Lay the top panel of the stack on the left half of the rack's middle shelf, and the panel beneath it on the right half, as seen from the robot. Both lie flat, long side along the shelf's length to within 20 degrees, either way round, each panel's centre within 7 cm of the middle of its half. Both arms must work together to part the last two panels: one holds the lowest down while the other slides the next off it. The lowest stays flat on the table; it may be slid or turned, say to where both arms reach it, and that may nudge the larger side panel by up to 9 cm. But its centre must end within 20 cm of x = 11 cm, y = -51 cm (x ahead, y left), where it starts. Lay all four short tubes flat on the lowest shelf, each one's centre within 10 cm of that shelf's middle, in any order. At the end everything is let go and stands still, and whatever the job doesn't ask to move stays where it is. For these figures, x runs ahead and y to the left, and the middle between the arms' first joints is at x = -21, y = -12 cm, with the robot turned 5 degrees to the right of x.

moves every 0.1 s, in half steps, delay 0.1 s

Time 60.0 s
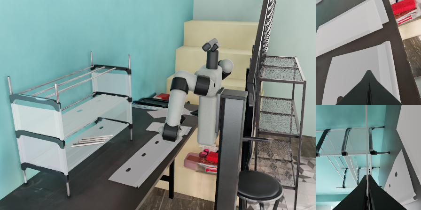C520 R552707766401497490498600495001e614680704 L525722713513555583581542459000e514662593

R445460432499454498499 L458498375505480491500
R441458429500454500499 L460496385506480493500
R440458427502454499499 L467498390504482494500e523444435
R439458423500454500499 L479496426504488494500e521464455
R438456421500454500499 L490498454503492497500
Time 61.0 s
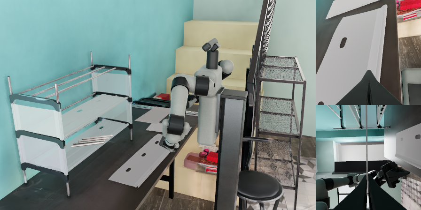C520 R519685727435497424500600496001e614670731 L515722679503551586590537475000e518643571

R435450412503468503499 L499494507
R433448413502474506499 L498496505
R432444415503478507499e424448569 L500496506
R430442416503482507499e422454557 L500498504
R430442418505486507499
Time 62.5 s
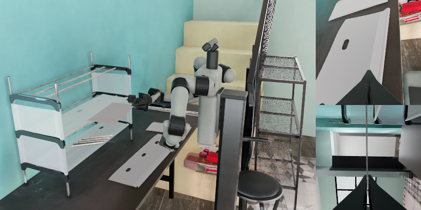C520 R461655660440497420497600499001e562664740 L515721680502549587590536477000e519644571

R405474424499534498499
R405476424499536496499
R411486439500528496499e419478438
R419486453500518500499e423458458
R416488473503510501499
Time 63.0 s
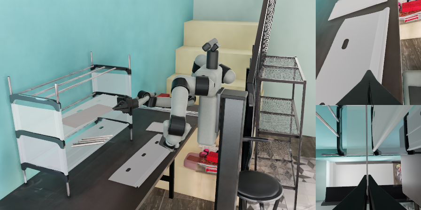C520 R437653643419502441502600501001e543665722 L515721680502549587590536477000e519644571

R416500480502508499499
R435498483502504499499
R455498486e462460485
R474504493503500501499e475464502
R486512497506500500499
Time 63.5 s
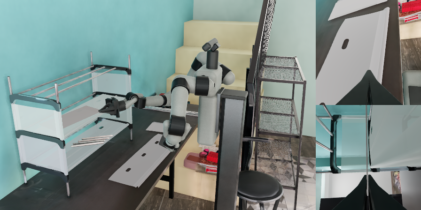C520 R421656641416506446504600504001e531656716 L515721680502549587590537477000e519644571

R496504495
R500502494
R501498493
R501498493
R502500495
R501500493
R502500495
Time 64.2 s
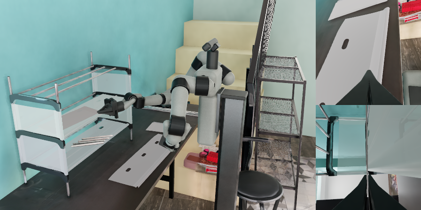C520 R420657641416507447504600506001e530654716 L515721680502549587590537477000e519644571

R501498497
hold
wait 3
R500500500500500500540
R500500500500500500540
R500500500500500500540
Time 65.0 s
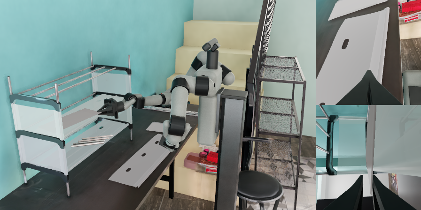C520 R420657641416507446504600506022e530654716 L515721680502549587590537477000e519644571

R500500500500500500536
R500500500500500500524
R500500500500500500510
hold
hold
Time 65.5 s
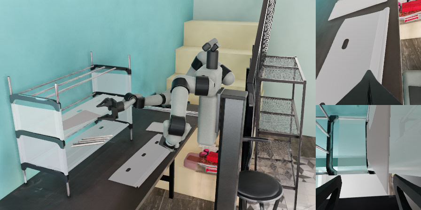C520 R420657641416507446504600506067e530654716 L515721680502549587590537477000e519644571

hold
R517500500500498500500
R534498499500496500500
R558496511495496498506
R569510537491498493506
R573516574478504487500
R573514600467508483500e595540570
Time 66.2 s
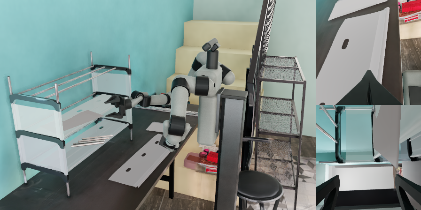C520 R432653642419502442504600498072e538658723 L515721680502549587590537477000e519644571

R568518615465510484500e608540564
R568522615466510486500
R570532610471508486495
R570540605476506488495
R565550608484506493494e616526520
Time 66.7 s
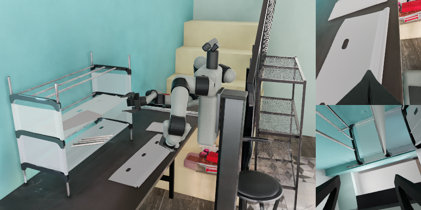C520 R450655668416494447514594468069e563667736 L515721680502549587590537477000e519644571

R566558601491506495500e619548480
R569568591503506497500
R572572583510504498500
R572572583523504504495
R573566580532506509495e588464531
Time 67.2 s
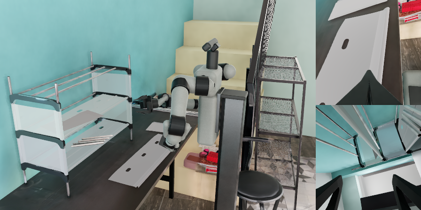C520 R466667694413493452511594467064e590672737 L515721680502549587590537477000e519644571

R579570567542502509495e583452536
R576566566548500511500
R572554555546500512500
R570554550546500507500
R567546544546498507500e563490475
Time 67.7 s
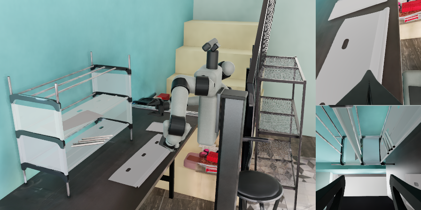C520 R483680714411500454498600503058e609664741 L515721680502549587590537477000e519644571

R565544543546498507500e560502461
R561540544542500509494
R560536543544498508494
R557536544545498506495 L504500516499502503500e509514501
R556534542545496506500e538506450 L509500529e509524507
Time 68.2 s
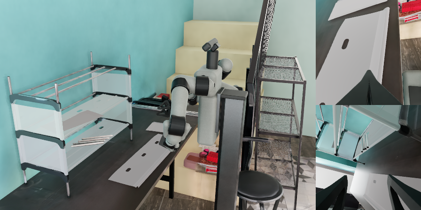C520 R498689727411512456490589545051e623661734 L515722680502549587590537476000e519645571

R552534544546496503500e532512446 L523500564498508501500
R549530553546500503500 L534498594497514503500
R548530554546498501500 L536492617500518504500
R543532554547498498500e512526439 L534494622499518507500
R538530558545500495500 L536498621497516508500e521584578
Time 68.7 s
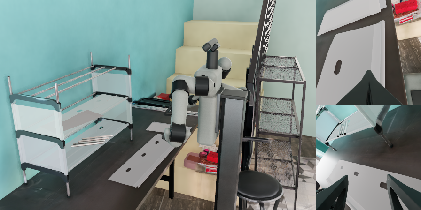C520 R511698739413529460485562577050e631662724 L521722699510553584585539466000e521657580

R533526560545500495500 L542498621498518505500e526580586
R528528558548496490494 L546500615497516503500
R522528560546498486494 L545508607494514507500
R515530563545498482500 L551506605496514506500
R509534565542498477500 L546506604497514508500
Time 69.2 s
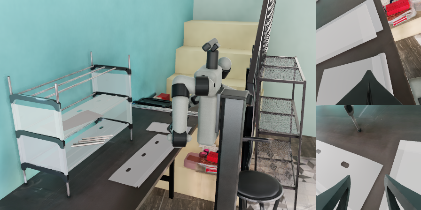C520 R519707753418551474489529595044e631665719 L532724726518558579577542452000e525674601

R499538567539498469500e474500543 L548510597495514509500
R492540570536500466500e463502552 L551510594495514509500e525524595
R487528553526502474500 L537504571496510506500e525516572
R490518545522502480500 L526498550499506503500
R495510526513500488500 L511500522
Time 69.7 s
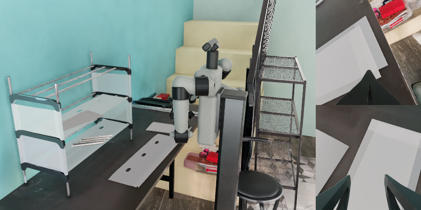C520 R519716767434574491492504600044e626664728 L542727746522563574568545442000e528679622

R499502513505500496500 L505504507
R501500508 L504502500
R500500506 L504502500
R500500506
R500500506
R500500506
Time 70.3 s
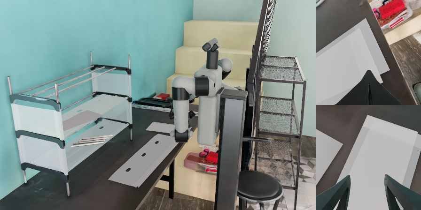C520 R519717769436576493492502600044e624663731 L543728748522563574567545441000e529680624

R500500504
hold
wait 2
R498514501501500497500 L506512504
R496528501502500495500 L514524507
R494554502502500488500 L517530510
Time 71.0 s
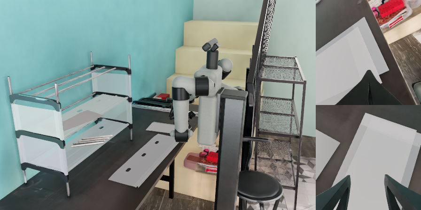C520 R519719769437578495493501600044e623663732 L544730748522565573567544440000e529680625

R491572506500500485500 L520530513
R490568508501498487500 L512518513
R488552513504498490500 L504506509
R488528509504498494500 L495500509
R491512504 L494504507
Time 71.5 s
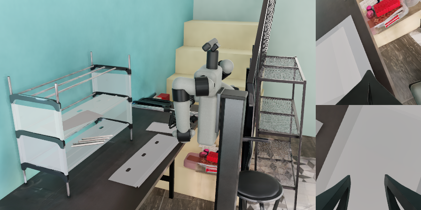C520 R518736770448585495492502600044e617662739 L548737749523565572567543439000e532681628

R493506505 L495506504
R497512499 L495504504
R499510498 L493500505
R499508498 L493502505
R501506497 L494502502
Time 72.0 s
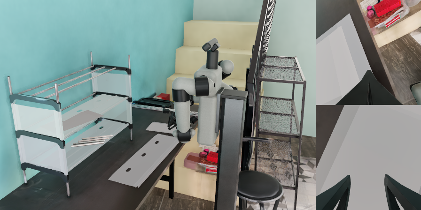C520 R517738771447585496492500600044e615663740 L548738749523565572567544440000e532681629

R501506497 L494502500
R504506511 L496502500
R510506526 L496502500
R518508540 L496502500
R525508550 L496500500
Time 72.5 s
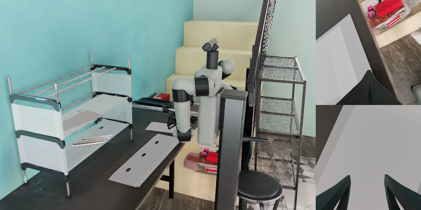C520 R516738775446584495491500600044e614662741 L548738750523564573567544440000e533681629

R530508553 L496500500
R532510552
R535510549
R537510550e502500499
R543514547e501502497
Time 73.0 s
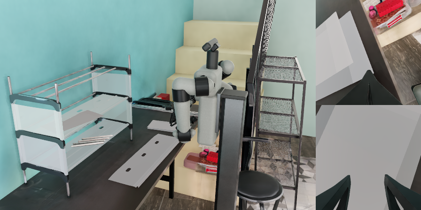C520 R522737788446584496491499600044e614660743 L547738750522564573567544441000e533681629

R541516544
R546516540
R552516539
R560518536498504494500
R559518530
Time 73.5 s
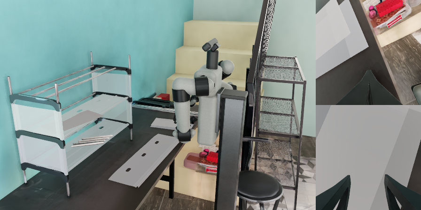C520 R529737799445583496491499600044e614659744 L547738750522564573567544441000e533681629

R562518527
R500500500500500500500
R500500500500500500500
R491504482496494501500
R509506496
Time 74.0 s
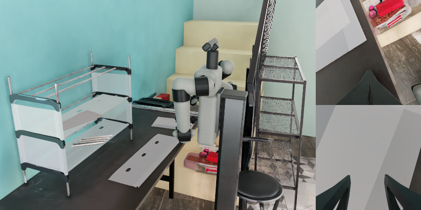C520 R532737803445583497491498600044e614658744 L547738750522564573567544441000e533681629

R506502498
R500500496
R500500496
hold
hold
hold
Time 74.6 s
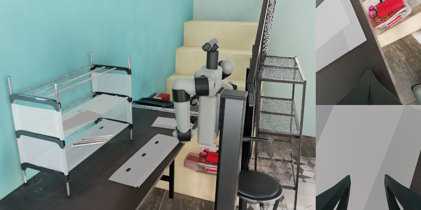C520 R533737802445583496491499600044e614658744 L547738750522564573567544441000e533681629

hold
R501490497
R502480499
R502452499500500506500
R501428497498500512500
R507426497496502512500
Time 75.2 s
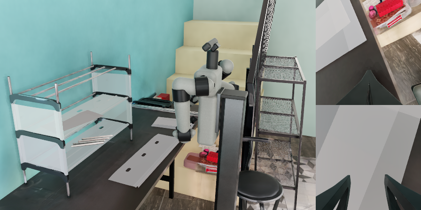C520 R534730804443582497491498600044e617658742 L547738750522564573567544441000e533681629

R512434491494502513500e523520461
R510454492496502510500e515526462
R507474495497504508500
R503488497
R498490501
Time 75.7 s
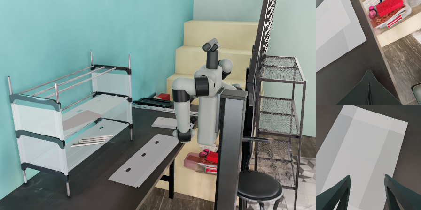C520 R536717803437577495492500600044e621660736 L547738750522564573567544441000e533681629

hold
hold
hold
hold
hold
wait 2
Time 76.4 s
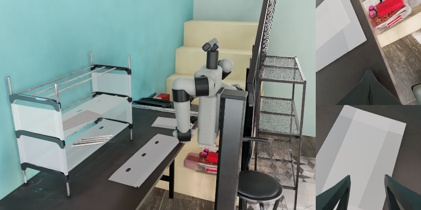C520 R536716803436577495493500600044e621661736 L547738750522564573567544441000e533681629

R494510491501500497500
R490520485 L500502500
R479542470501500493500
R472556464502500488500
R465558456501498487500e478520500
R464552463504500488500e474522500
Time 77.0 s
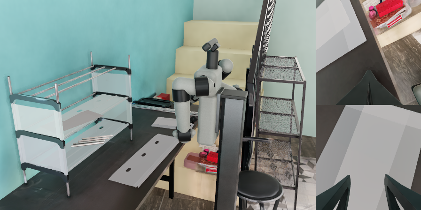C520 R532727795442581494492502600044e620662736 L547738750522564574567545441000e533681629

R464540469503502492500
R474536474503500492500
R486520493
R493512499
R498510505
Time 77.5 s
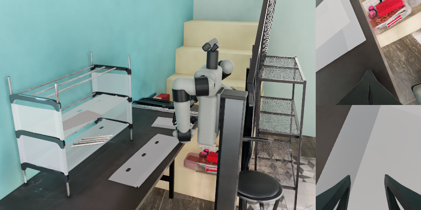C520 R526736787447585495492501600044e616665737 L547738750522564573567545441000e533681629

R499512503
R500512506
R503510507
R502508506
R503508503
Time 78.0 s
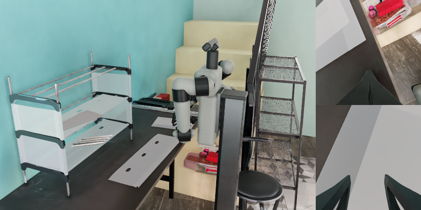C520 R525737787447585495492501600044e615665737 L547738750522564573567544441000e533681629

R509508518
R513508532
R523510547
R527510552
R534510553
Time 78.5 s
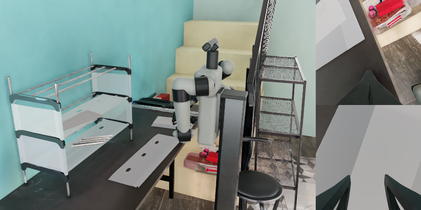C520 R526737794445583496492500600044e613665738 L547738750522564573567544441000e533681629

R542512552
R550514549
R555514545
R562514537500502494500
R567516533500502494500
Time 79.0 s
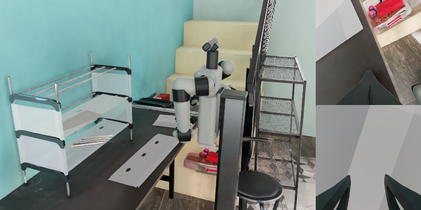C520 R533737805444583496492499600044e612663741 L547738750522564573567544441000e533681629

R570518524
R570518519
R573518516
R576518513498502494500
R578518507498502494500
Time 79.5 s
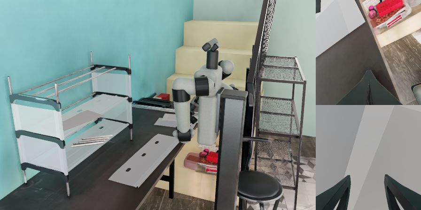C520 R545737811444583496492499600044e615662740 L547738750522564573567544441000e533681629

R579518503498502494500
R577518499498502494500e519510473
R578518497498502494500e517514472
R565504495
R553490494
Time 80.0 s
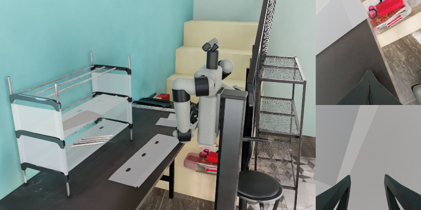C520 R560737813446584496492499600044e619663735 L547738750522564573567544441000e533681629

R528466484493512505500
R504446477486522512500e514526449
R491456463476532520500e501542437
R493474460472542526500
R491478456471544529500
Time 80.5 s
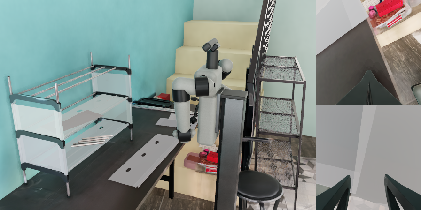C520 R565729807438578497511512599044e623668725 L547738750522564573567544441000e533681629

R493474462473544528500
R492472464472546526500e471544432
R493474462472546526500e459546430
R491476463473544530506
R497476465471544531506
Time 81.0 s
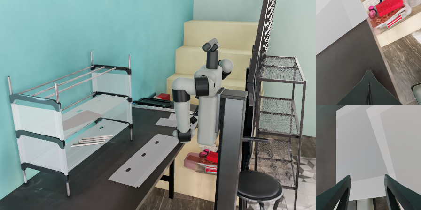C520 R563722796421561507540544580045e618677708 L547738750522564573567544441000e533681629

R516488465469544530506
R525496466469542530500
R545508467469540530506
R556514467468538532505
R567522469467536535506e467508470
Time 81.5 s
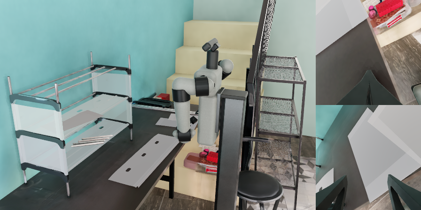C520 R569720787412542523548574547053e608683694 L547738750522564573567544441000e533681629

R573530468467536535500e471506477
R556522478476528525500
R537514485483518517500
R515504494493508509500
R506502500
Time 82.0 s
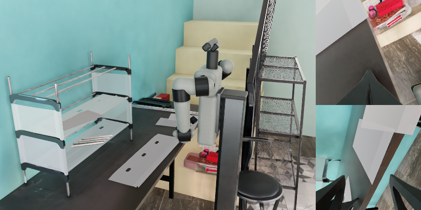C520 R583725781411529536538591519057e604684690 L547738750522564573567544441000e533681629

hold
hold
R503504507499508507500 L498488505
R503510512498514512500 L498476512
R502522521497528519500 L496466534500504504500
R504530531495540526500 L498460555499508507500
